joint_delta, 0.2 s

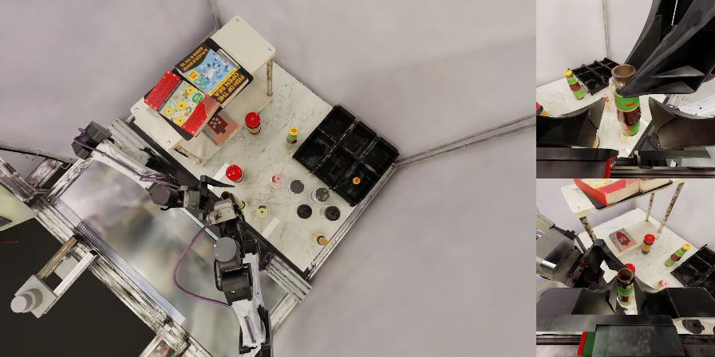R joints 51 38 65 -43 -3 1, 131 -121 343, 56 78 -27, 81 -58 -1, 31. L joints -87 83 50 42 -38 1, 129 -124 289, 65 -75 11, -76 -65 9, 86. Camera 200 -243 1024, 9 9 -99, 64 -77 -1

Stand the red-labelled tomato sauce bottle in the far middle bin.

R268492550533405486485 L500515484482502502501
